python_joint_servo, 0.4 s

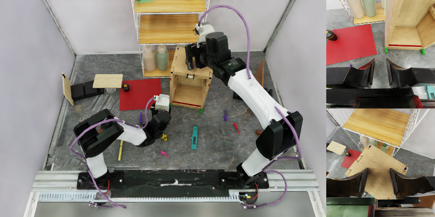R joints 25 94 91 -25 3 0, 437 -100 289, 82 35 -45, 39 -92 0, 70. L joints -55 102 36 40 -42 -18, 319 35 56, 93 -15 -32, -16 -99 1, 35. Camera -189 12 955, 50 2 -87, 0 -100 -3
right.servo_j([0.429, 1.637, 1.593, -0.443, 0.054, 0.004])
right.gripper.move(0.070)
left.servo_j([-0.959, 1.781, 0.631, 0.693, -0.741, -0.310])
left.gripper.move(0.035)

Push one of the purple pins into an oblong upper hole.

right.servo_j([0.427, 1.649, 1.597, -0.482, 0.035, -0.001])
left.servo_j([-0.938, 1.553, 0.443, 0.576, -0.830, -0.395])
left.gripper.move(0.036)
